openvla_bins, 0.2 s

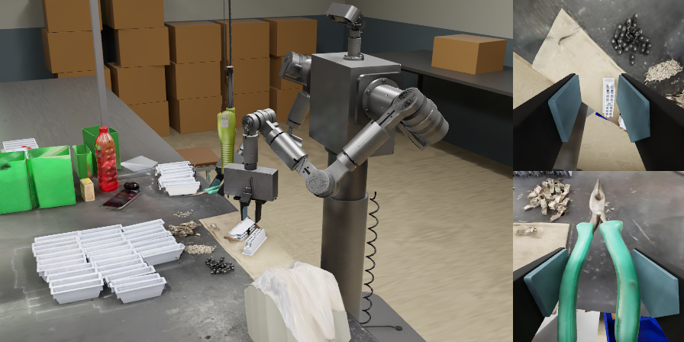R -141 66 2139, -55 83 -4, -47 -27 84, 57. L -16 132 1714, 0 94 34, -92 -13 36, 35. Camera 871, 0 -94 -34

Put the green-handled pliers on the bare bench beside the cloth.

120 114 159 134 140 137 48 128 128 128 128 128 128 113
